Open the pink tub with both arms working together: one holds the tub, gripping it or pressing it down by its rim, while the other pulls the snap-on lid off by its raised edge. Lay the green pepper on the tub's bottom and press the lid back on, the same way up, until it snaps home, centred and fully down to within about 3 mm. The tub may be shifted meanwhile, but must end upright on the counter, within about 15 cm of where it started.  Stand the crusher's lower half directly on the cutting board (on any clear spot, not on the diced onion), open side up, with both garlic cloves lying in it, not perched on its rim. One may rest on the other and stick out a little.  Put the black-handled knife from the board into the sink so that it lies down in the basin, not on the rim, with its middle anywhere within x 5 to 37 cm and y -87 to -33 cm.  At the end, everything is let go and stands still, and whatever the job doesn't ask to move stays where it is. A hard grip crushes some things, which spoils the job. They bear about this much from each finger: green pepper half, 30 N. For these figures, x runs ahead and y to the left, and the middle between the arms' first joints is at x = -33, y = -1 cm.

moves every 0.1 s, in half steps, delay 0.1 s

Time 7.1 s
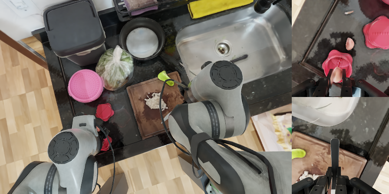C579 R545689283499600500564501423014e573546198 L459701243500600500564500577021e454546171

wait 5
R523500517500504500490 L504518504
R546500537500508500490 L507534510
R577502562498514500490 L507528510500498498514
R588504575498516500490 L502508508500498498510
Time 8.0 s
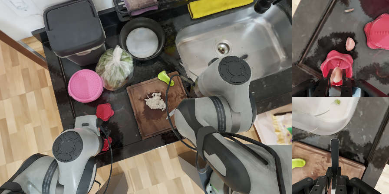C579 R552688288500600501560500420014e574546200 L460705243500600499564500577021e449547175

R598504583500518500490 L500496502502500502510
R596504581500518500490 L506496498
R594504579500518502490 L498488504
R596506581498518502490 L491472514500502500500
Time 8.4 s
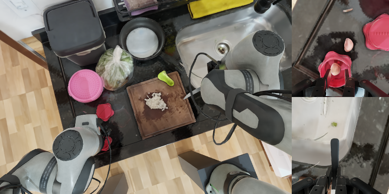C579 R575689306500600501547500412014e582546217 L460705244501600500563499577030e446547177

R596520579498520500490 L482476533500506502500
R594532579498520500490 L479490549500508500500
R582560571500516500490 L473510553498506496500
R579578564500514500490 L474518545498506496500
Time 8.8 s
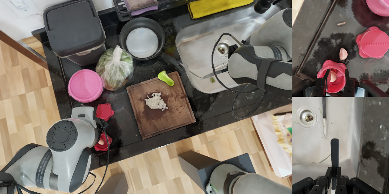C579 R593693320500600500535500406014e594550232 L456702251500600500567500574030e445547177

R555604549500506500490 L490516528
R544614542 L499514518
R529624528 L500508506
R523626519e515580591 L500504504
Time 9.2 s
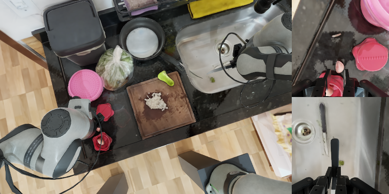C579 R605718330499600500531500405014e608564253 L453705256501600500568500573030e432551185

R515616515e504578580
R511604515
R511570513
R514546507
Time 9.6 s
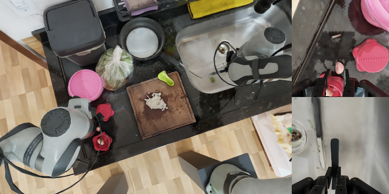C579 R607739332499600500531500405014e610578266 L453705257501600500569500573030e431551186

R506516504
R500506500
R502504500
R504504498
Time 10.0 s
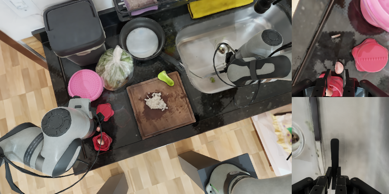C579 R608741332500600500531500405014e610581268 L453705257501600500569500573030e431551186

R502504498
R502504500
hold
hold
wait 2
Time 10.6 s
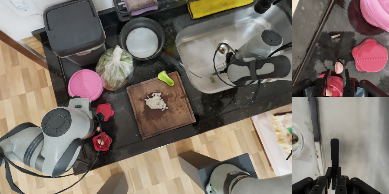C579 R608741332500600500531500405014e610582269 L453705257501600500569500573030e431551187

hold
R500520500 L498524500
R500538500 L498546502
R498548500 L502548502
R500540502 L500528506500502500500
R500520502 L498504504500502502470
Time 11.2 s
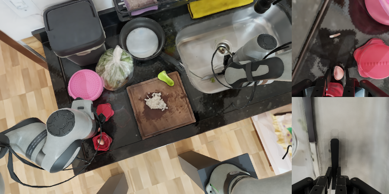C579 R608749332500600500532500405014e610587272 L453713257501600500569499573030e426555193

R500512502 L504500500500500502470
R500504500500500500516 L498500498500500500472
R502502500500502500516 L498500500500500500482
R502498500500502500516 L500500500500500500483
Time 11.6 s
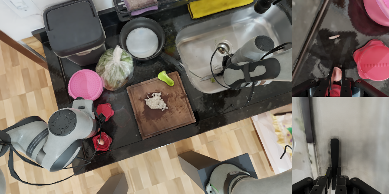C579 R608751332500600500531500405022e610589273 L453713257500600500569500572018e426555194

R500498500500500500507 L500500500500500500483
R498468500 L500476498
R498436500 L500452498
R498392496 L505426478498498500490
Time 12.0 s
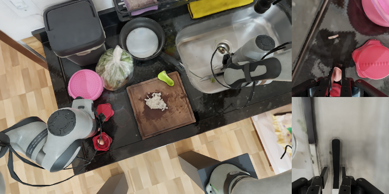C579 R608748333500600501531501405030e610586271 L453710257500600500569499572018e429554191

R500374492 L516420461498496500490
R495368490 L525452437498492500490e670470391
R491370487e472412420 L532480424500488500490e652488402
R475376477e459418416 L532506430500490498490e590498437
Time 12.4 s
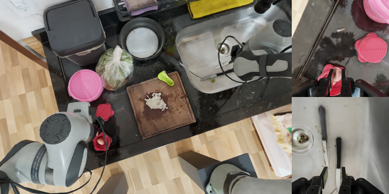C579 R608719333501600501531500405030e607566255 L456699249500600499565501576018e449547174

R462378466 L521518451e533500474
R445390449 L507514486
R439400441 L502504502
R433416436
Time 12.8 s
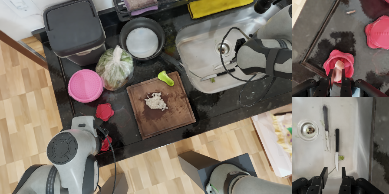C579 R600698326500600500531500405030e598553239 L459701242500600500564500577018e458547169

R435426438
R454450455
R470468470
R489490487
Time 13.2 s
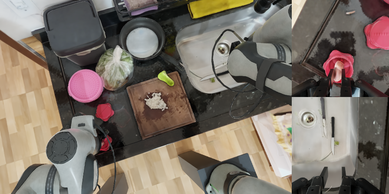C579 R588684316501600501531500405030e587546222 L459701242500600500564500577018e457547169

R496500492
R498502496
hold
hold
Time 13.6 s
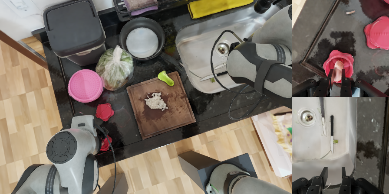C579 R587683315500600500531500405030e585546220 L459701242501600500564500577018e455547170

hold
L494518496
L489534489
R479500485500496500540 L492528494502500500514
R457502474500490500540 L498510500502500498510
R424502456500484500540 L502498502500500502510
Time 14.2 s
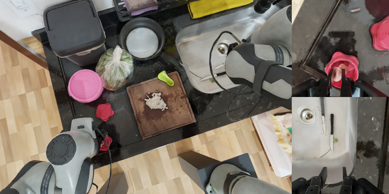C579 R583684313500600500535500406042e584546218 L457705241501600500564500577025e450547175

R407502447500480500536
R395502440500476500527 L490472501506502492489
R395502438502476500518 L480444503513502487489
R395504438502478500509 L449412511530506470491e571496368
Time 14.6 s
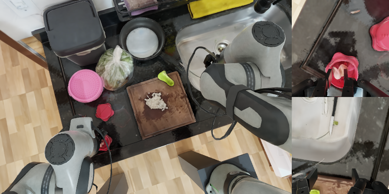C579 R565684303500600499549499413073e578545211 L456704241502600500564499577022e452547172

R395506438502476500500 L431396520542510456500e533498368
R393504442500476500500 L418418540549514443500e463490440
R395502442500478500500 L414434561556516437500e424486498
R395502440500478500500 L421450580564516433500e393488548
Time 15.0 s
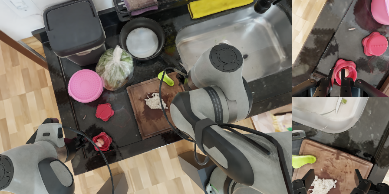C579 R542685290500600500564500423078e575545203 L445692244521596516564474572017e458546158

R393502438500476500500 L417464592568514434500e367496587
R393504440500476500500 L402480603570512434500e337512623
R393506442500478500500 L392488612568512436500e316538644
R393506444500478500500 L396502610563510439500e307566650
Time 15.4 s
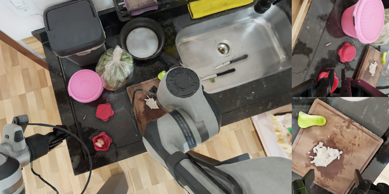C579 R517686275500600500579500438078e573546202 L433685260560566544548426546017e434549173

R393504444500476500500 L412514599555510443500e312596636
R391506442500476500500 L467530588538510458500
R393510444500476500500 L503534590526512471500
R393514444500472500500 L512530573517506481500
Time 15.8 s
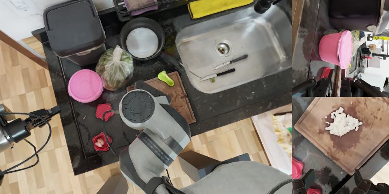C579 R497687263500600500588500452078e570547209 L422688277578528555522404517017e406564193

R393516446500470500500 L504532542511504485500
R393524446500470500500 L503514512504500492500
R395530446500472498500 L502502504
R406542455500478498500
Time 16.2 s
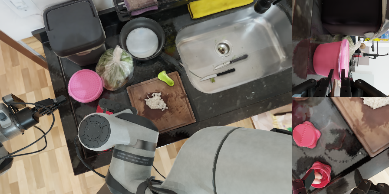C579 R472692249500600499597500476078e564553231 L423692286582516555514401509017e398575202

R416548461502484498500e427552550 L500504494
R447548477502488500500e442540527 L500504494
R469542488502492500500 L500504496
R490520503 L500502496
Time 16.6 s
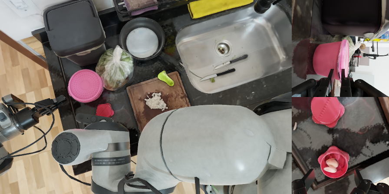C579 R460700242500600499599500485078e554561241 L423693286581517556514401510017e398575201

R496508506
R498500502
hold
hold
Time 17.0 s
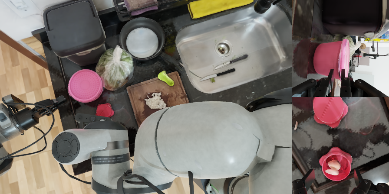C579 R459702242500600500599500486078e552563242 L423693286582517555514401510017e398575201

hold
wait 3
R500520500 L515504511
R502538502 L531508522
R500548500 L533510526
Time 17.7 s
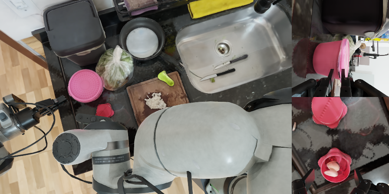C579 R460706242501600500599499486078e551564243 L426693287582517555514401510017e399575202

R498540504 L525510521
R496518504500498500460 L505506510502500500483
R496504500500498500460 L500504504502500500483
R498498500500500500460 L500504504500500500486
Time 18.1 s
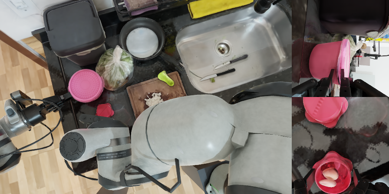C579 R459711243500600500599500487065e548567245 L429694290582517555514401510004e400575203

R500500500500500500460
R500500500500500500460
R500500500500500500460
R500500500500500500460 L498502496500492500500
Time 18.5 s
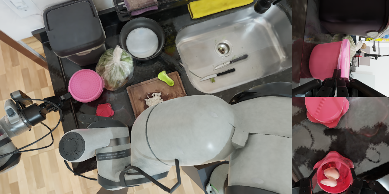C579 R459711243500600500599500487062e549567245 L429694290582517555514401510002e400575203

L499502490500484500498
R504470500 L499502482500476502498
R506438500 L501502480500476502498
R529430512500518500490 L503502480500478502498
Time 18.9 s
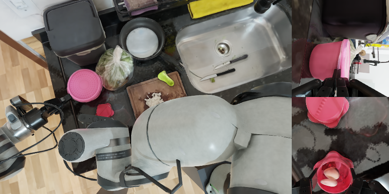C579 R459708243500600500599500487061e550566244 L429694288575517564512401511002e401573201

R551450517500536500490 L505502482500478502498
R571484524498548500490 L507502484500478502498
R577496528500554502490 L509502486500476502498
R580498530500554502490e533466448 L511502489500478500498
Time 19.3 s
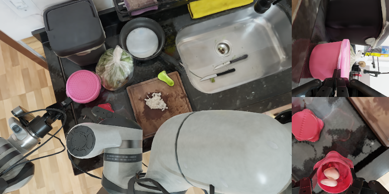C579 R471699248501600500591499459061e559557236 L430694285564517575511401513002e403569199

R581498528500554502490 L511502489500478502498
R579496528500556502490 L511502491498482502498
R578496530502556500490 L508502492498486502498
R580498532502554500490 L502502496500494502498
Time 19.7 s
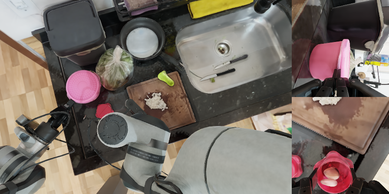C579 R490699255501600500562499422061e566550225 L432694283552517584509402515002e405567197

R578498532500554502490
R572500530500554502490
R571502528500554502490
R549512519502534500490
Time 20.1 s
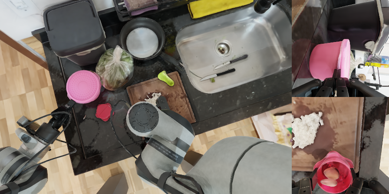C579 R506700262501600499525499403061e570548219 L432694283551517584509401515002e405566197

R531520514502516500490
R510516507500508500490
R502506506
R496496502
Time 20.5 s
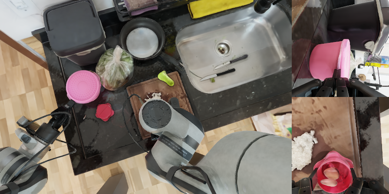C579 R510703263501600499518499402061e571548220 L432694283551517584509401515002e405566197

hold
hold
hold
hold
hold
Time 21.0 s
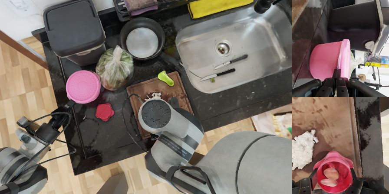C579 R510702264501600500517499402061e571548221 L432694283551517584509401515002e405566197

R500510500
R500520500
R500524500
R498518504
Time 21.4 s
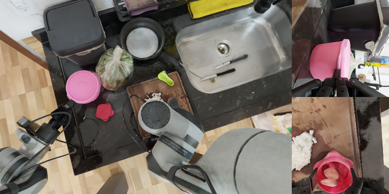C579 R510704263501600499518499402061e571548222 L432694283551517584509401515002e405566197

R496506504502500502517
R496500500502500500517
R500502500500500500517
R502502502500500500510
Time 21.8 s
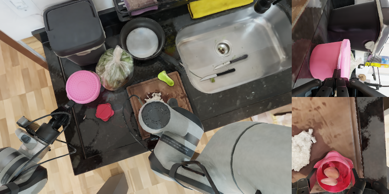C579 R510706263500600500518500402072e570549224 L432694283551517584509401515002e405566197

R498468502
R494436500
R456418500512498501460
R414428501524498503460
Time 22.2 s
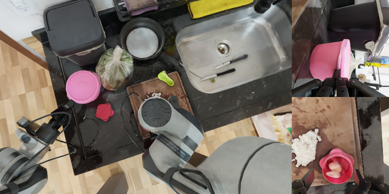C579 R507694265499600504519504402075e571547216 L432694283551517584509401515002e405566197

R384456506528500506460
R383466518528500506460
R378474525522496505466
R429490518512498503476
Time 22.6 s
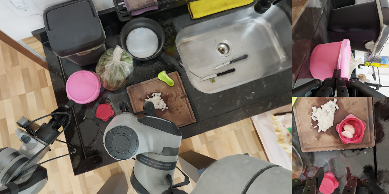C579 R485686266495598521519522404042e570547213 L432694283551517584509401515002e405566197

R481502509504502498485e476506497
R506504496508504500494e486498467
R446488507512500503500e452508459
R445492511518504503500e441512443
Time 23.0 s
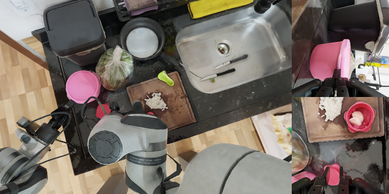C579 R478686267495597525520525405022e565549217 L432694283551517584509401515002e405566197

R398496528528502506500e385534402
R355492544538502508500e349558372
R318482564545500511500e328580354
R291472581553500511500e317602340
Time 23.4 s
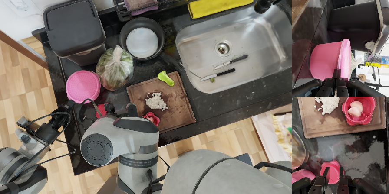C579 R473691267496597526518526405022e557552213 L432694283551517584509401515002e405566197

R299458579553498513500e338602343
R324450566549494513500e374594359
R384456538534494510500e429564402
R467486512510500503500
